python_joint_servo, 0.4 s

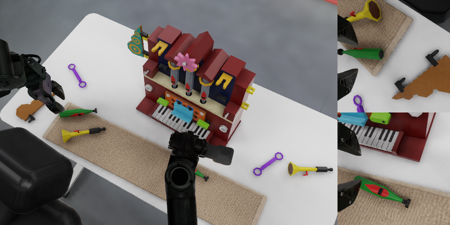R joints -15 -20 28 -112 -113 -19 -90, 455 -119 74, 29 17 -94, -92 -23 -32, 47. L joints -70 79 -83 -117 -121 -56 17, 394 326 77, 21 -23 -95, 76 65 1, 45. Camera 5 -327 1204, 42 25 -87, 51 -86 0
right.servo_j([-0.270, -0.346, 0.482, -1.946, -1.973, -0.328, -1.566])
right.gripper.move(0.047)
left.servo_j([-1.216, 1.372, -1.456, -2.040, -2.119, -0.976, 0.302])
left.gripper.move(0.045)

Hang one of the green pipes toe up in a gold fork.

right.servo_j([-0.520, -0.568, 0.734, -1.888, -2.410, -0.838, -1.571])
right.gripper.move(0.046)
left.servo_j([-1.215, 1.376, -1.499, -2.031, -2.221, -0.968, 0.400])
left.gripper.move(0.042)
